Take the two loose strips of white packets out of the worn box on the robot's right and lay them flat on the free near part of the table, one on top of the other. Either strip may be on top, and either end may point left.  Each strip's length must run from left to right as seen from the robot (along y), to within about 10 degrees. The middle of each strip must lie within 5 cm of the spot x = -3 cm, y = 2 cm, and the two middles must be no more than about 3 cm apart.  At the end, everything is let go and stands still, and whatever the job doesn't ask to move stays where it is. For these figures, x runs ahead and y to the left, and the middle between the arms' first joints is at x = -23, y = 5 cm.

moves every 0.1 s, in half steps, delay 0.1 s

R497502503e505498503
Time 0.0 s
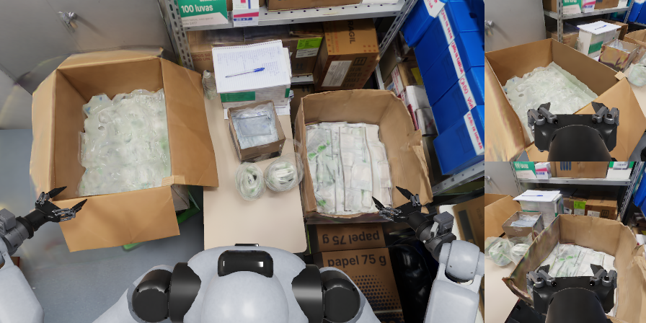C571 R619757312473561575593497536090e611724175 L361756311539563567589494454090e384726187

R489506512498496507500e516494512
R475514527496492514500e534488529
R468522538493490519500e549482541
R458532547491488524500e558474555
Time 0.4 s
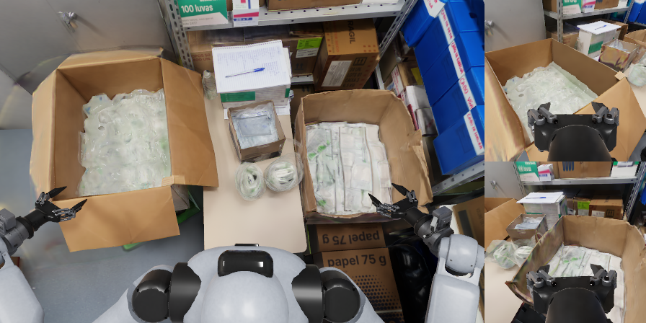C571 R614759317464559572591506540090e617722181 L361756311539563567589494454090e384726187

R454542553488488527500e567470571
R450556554481488527500e569464585
R449568556478490528500e570460601
R449578556473492526500e566458615
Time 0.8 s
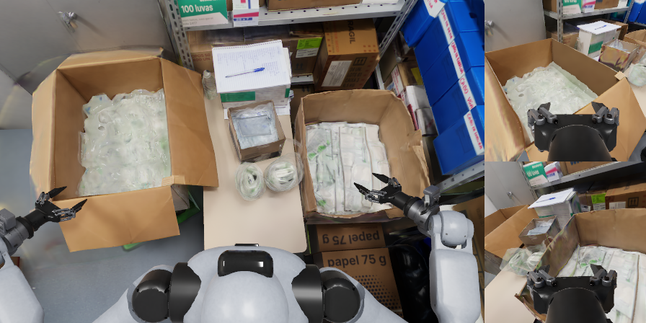C571 R603769329446557562584529546090e630715198 L361756311539563567589494454090e384726187

R455594550467494523500e558456628
R460604546466498517500e548454638
R474618542461502510500e534454647
R482622537461502504500e522456653
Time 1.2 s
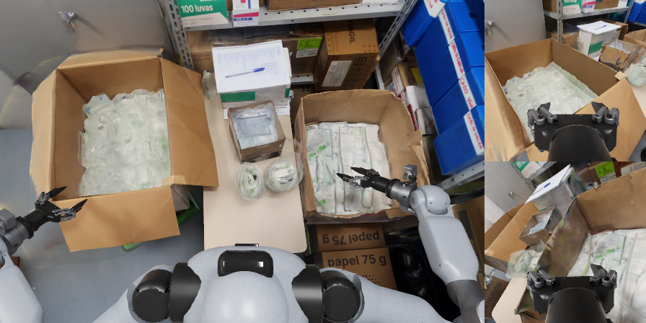C571 R593789339436562546577552537090e640706225 L361756311539563567589494454090e384726187

R498624532463506497500e505458654
R511624528463508491500e491464650
R528614529467508483500e477464646
R538600534474508479500e467468639
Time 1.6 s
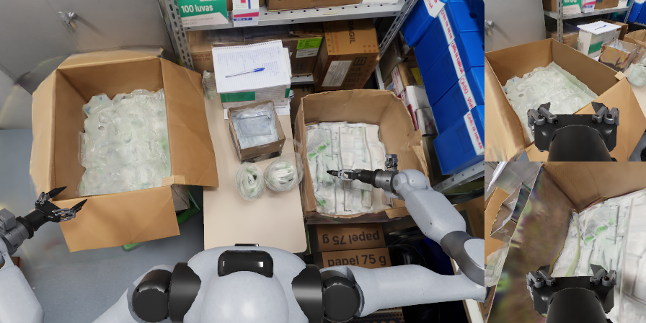C571 R593812346441574532581555519090e640698256 L361756311539563567589494454090e384726187

R547592529478506476500e458474625
R552578532481506474500e452480612
R551558536488506475500e451482597
R549544535493504477500e454486580
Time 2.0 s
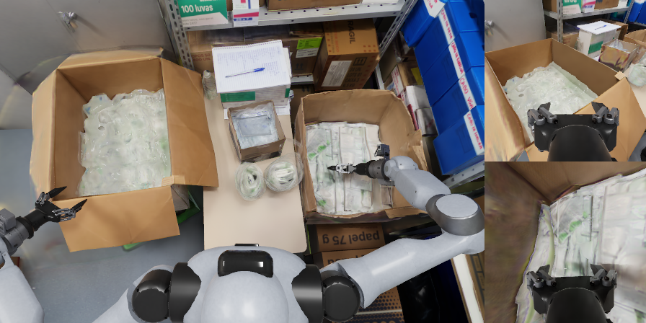C571 R601826353456587524590543508090e631693279 L361756311539563567589494454090e384726187

R540530533494502481500e459490563
R531520526497502484500e468494546
R519512515499500490500e481496525
R509506503e492500509
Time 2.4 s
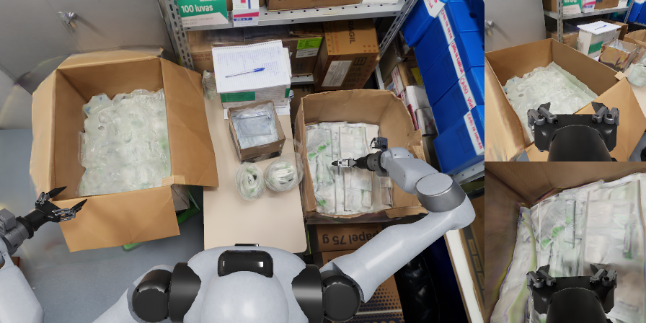C571 R607830358466591522594534506090e625691289 L361756311539563567589494454090e384726187

R503500503
hold
hold
hold
R502506499500500500460
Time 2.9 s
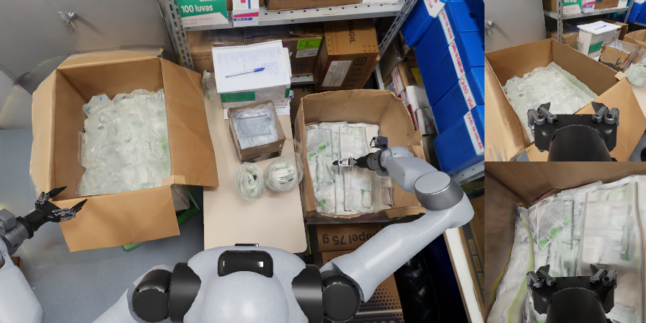C571 R608830358466591522594533506090e624691290 L361756311539563567589494454090e384726187

R501512497500500500460
R499516498500500500460
R498514501500500500460
R498512501500500500460
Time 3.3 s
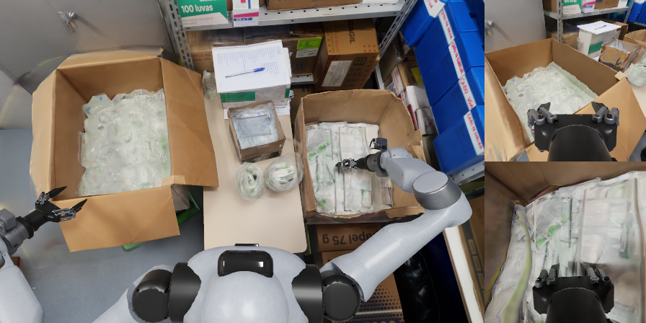C571 R608833357467592522594533506035e624693291 L361756311539563567589494454090e384726187

R498512501501502502466
R496514501501500502482
R498514501e490506514
R498514501e490504514
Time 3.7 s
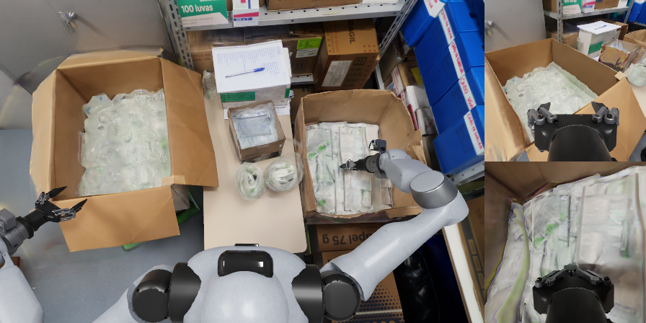C571 R608836357466591522594533506000e623695292 L361756311539563567589494454090e384726187

R501514497
R501516497
R500514500
R499512503
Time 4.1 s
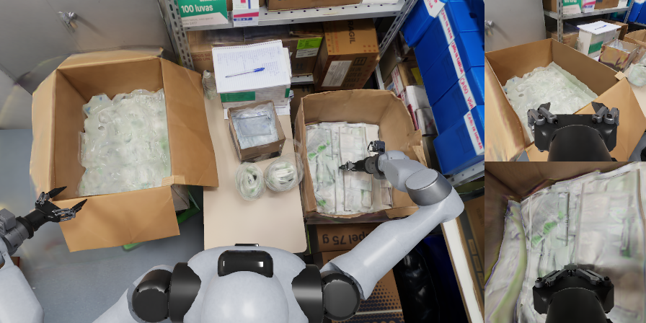C571 R608839357466592522594533506000e622696294 L361756311539563567589494454090e384726187

R499506503
R497504503
R497506503
R497508503
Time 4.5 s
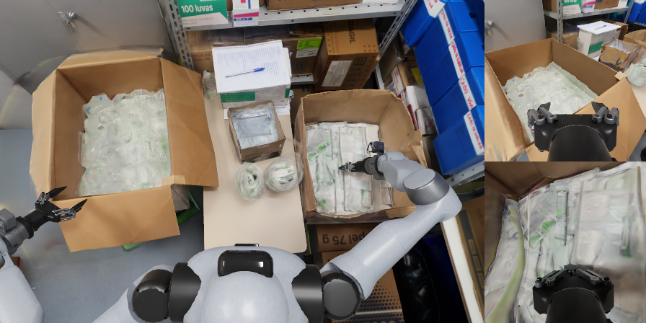C571 R608840357466592522594533506000e621698295 L361756311539563567589494454090e384726187

R499508503
R499504503
hold
hold
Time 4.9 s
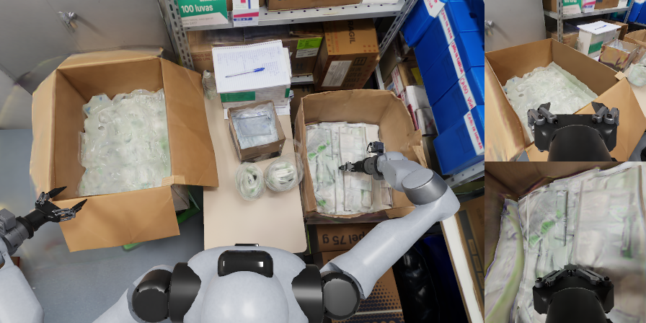C571 R608841357466591522594533506000e621698295 L361756311539563567589494454090e384726187

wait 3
R491500499
R483498499
R476498497
R473500496
R473500496
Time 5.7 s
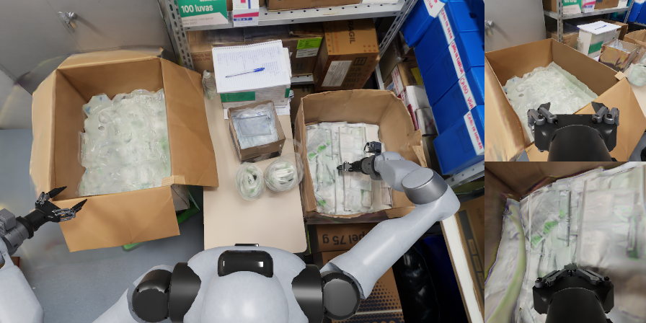C571 R605841357466592522594533506000e621698295 L361756311539563567589494454090e384726187

R473498496
R475498495
R478498497
R482498497
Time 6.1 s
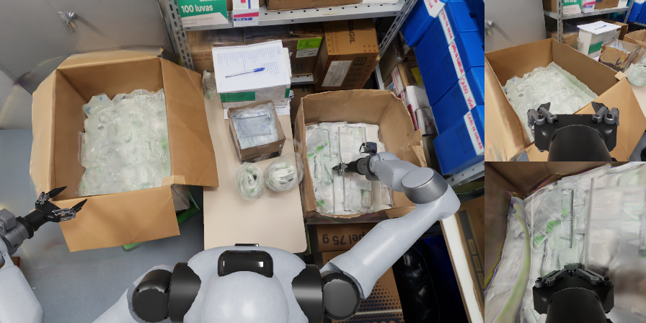C571 R601841357467592522594533506000e621697296 L361756311539563567589494454090e384726187

R485498499
R487498498
R487498498
R487498498
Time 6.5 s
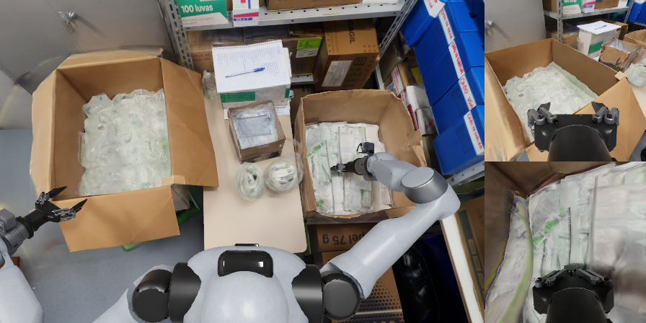C571 R599841357466592522594533506000e620696296 L361756311539563567589494454090e384726187

R487498500
R489498499
R489498499
R489498499
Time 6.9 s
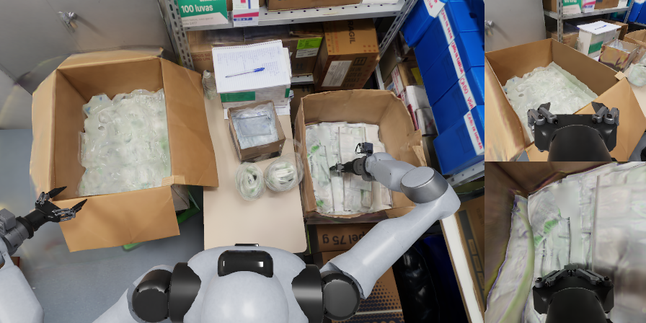C571 R598841357467592522594533506000e620696296 L361756311539563567589494454090e384726187

R489498499
R489498499
R489498499
R489498499
R489498499
R491498499
R491498499
R491498499
R491498499
R491498499
R491498499
R491498499
R491498499
R491494499
R492490501
R491484499499500504500
R491478499499500509500
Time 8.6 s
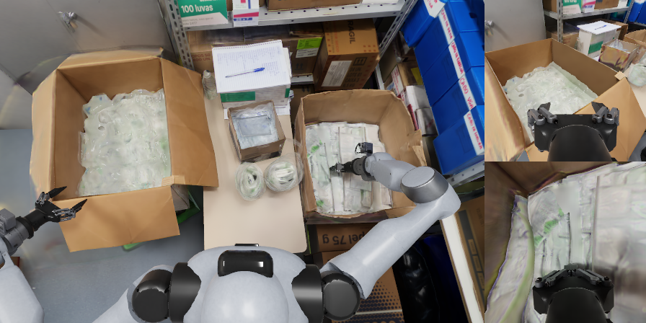C571 R598840357467592522594533506000e621696295 L361756311539563567589494454090e384726187

R491472499499500511500
R491472499499500511500
R489472499499500511500
R489472499500500513500
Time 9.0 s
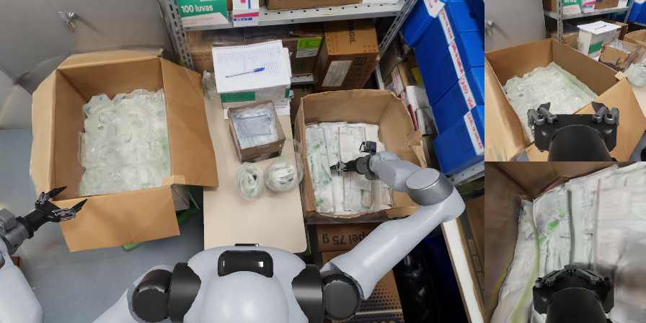C571 R598836356461590522592538505000e622694293 L361756311539563567589494454090e384726187

R487470500500500513500
R485470500499500511500
R487472500499498511514
R489474499500498513508
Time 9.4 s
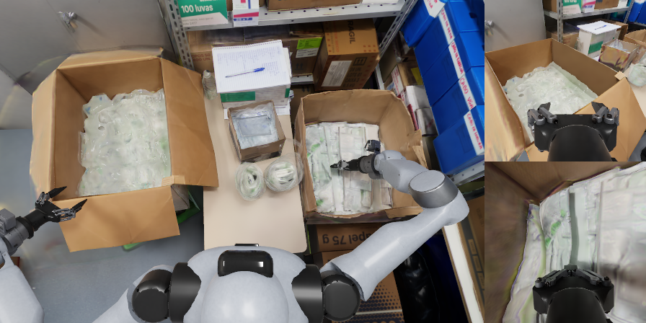C571 R597831356455587522589545505001e624693292 L361756311539563567589494454090e384726187

R490474501500500513509
R485474500500500513505
R485474500499500511510e495492504
R484476501499500511508e494492506
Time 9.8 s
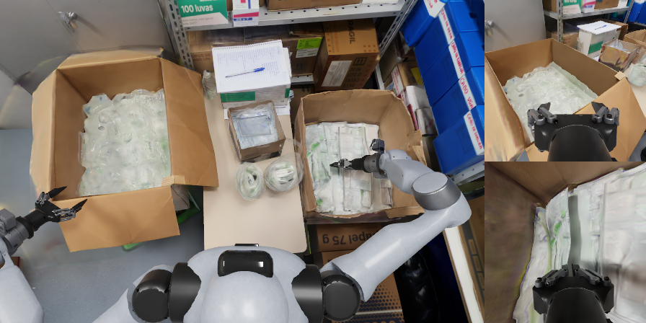C571 R596828356449583522586551504011e624693291 L361756311539563567589494454090e384726187

R483478499499498511511
R481478500500498513508
R481480500500498513511
R479482500500500513508
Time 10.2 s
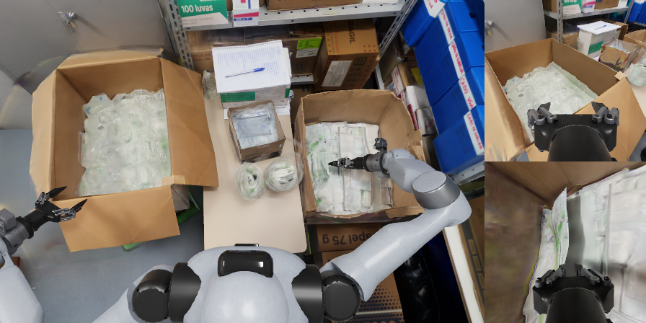C571 R594824356444580521582557505023e624693291 L361756311539563567589494454090e384726187

R479484498499500511511
R477484499499500511508e491498511
R479488498499500509505e489496512
R487496498
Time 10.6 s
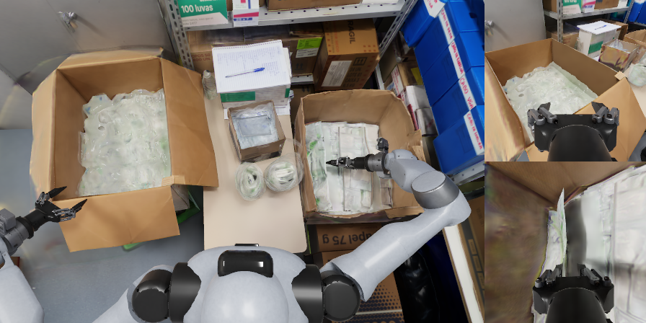C571 R592822356439577522579561504033e624693291 L361756311539563567589494454090e384726187

R489498499
R489498499
R489498499
R489498497
R489498497
R489498499
R489498499
R489498497
R489498497
R489498499
R489498499
R480492498499498515500
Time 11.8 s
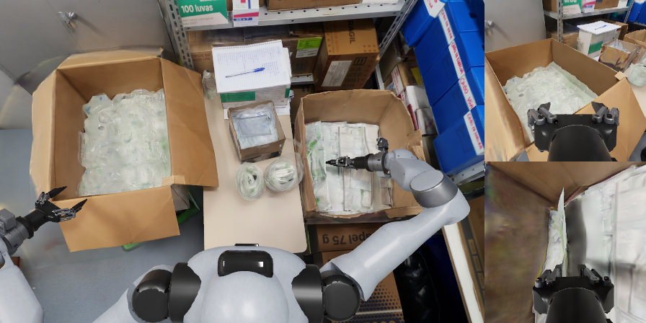C571 R592822356439576521579561504033e623695292 L361756311539563567589494454090e384726187

R472486497499498530500
R473492496498498532500
R480498496496500527500
R489502497497500518500
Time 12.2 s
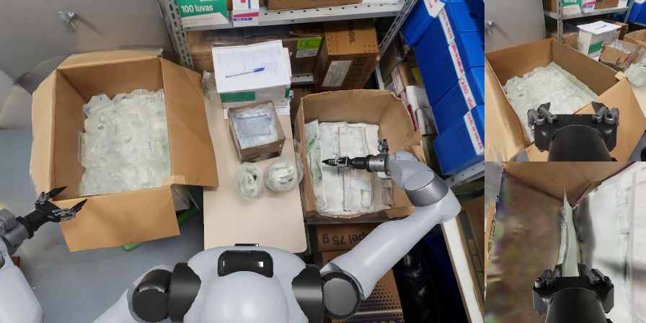C571 R586819356424561520563577504034e622702294 L361756311539563567589494454090e384726187

R493502498499500515500
R493500498499500515500
R497492499499500509500
R499482498
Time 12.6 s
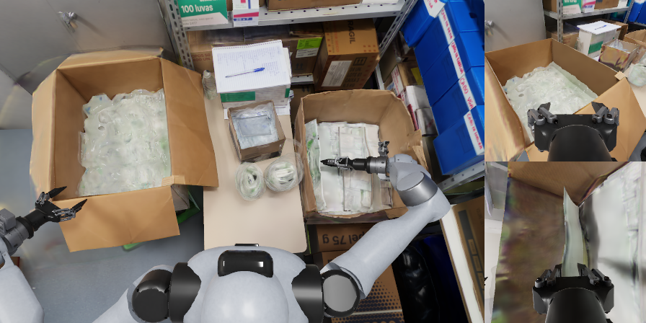C571 R584819356418553520555583504034e621707295 L361756311539563567589494454090e384726187

R500484500
R503490501
R502496499
R503496501
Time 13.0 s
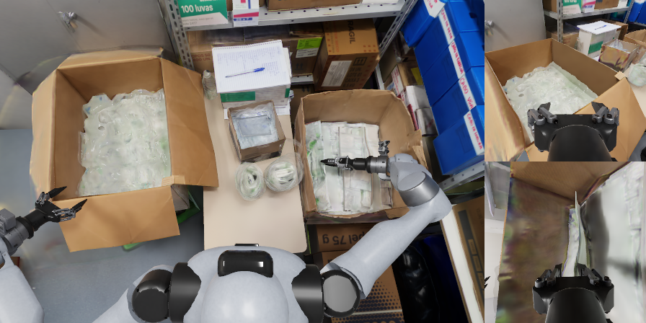C571 R584818355418553520555583504034e621706295 L361756311539563567589494454090e384726187

R503496501
R503496501
R503496501
hold
hold
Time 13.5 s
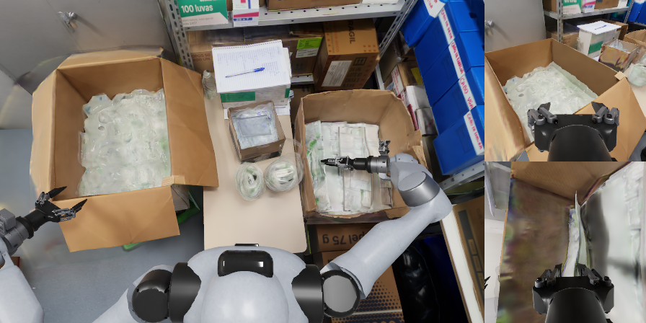C571 R584817356418553520555583504034e622705295 L361756311539563567589494454090e384726187

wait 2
R494500500500500485500
R487498500502500472500
R475492502503498472500
R474504498503498470500
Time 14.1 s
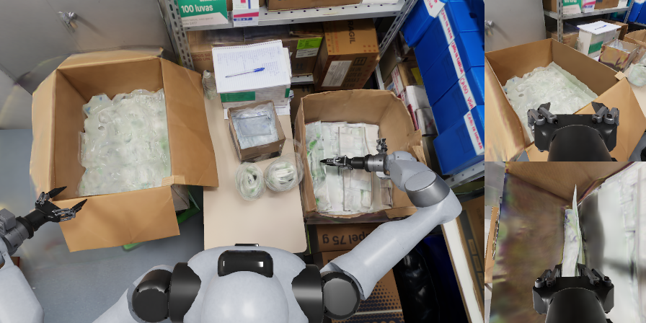C571 R584818356428567520569572504034e622696293 L361756311539563567589494454090e384726187

R479514498503500470490
R482516497502500472490e482452510
R486510496501500485493e481470514
R491508499501498491484
